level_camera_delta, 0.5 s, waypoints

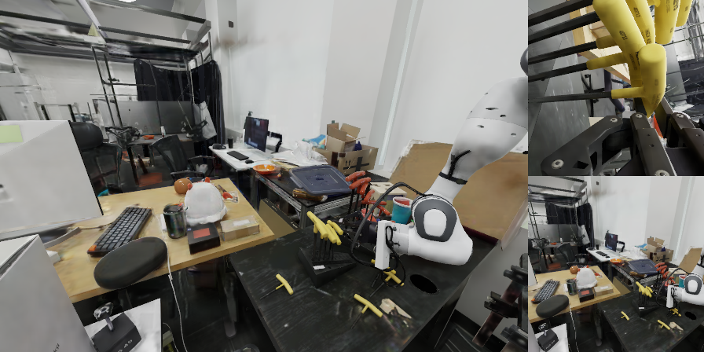R 269 423 604, -79 17 59, 6 -94 35, 17. Camera 569, 0 36 93, 100 -1 0

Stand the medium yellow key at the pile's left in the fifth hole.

R502506480516499501484
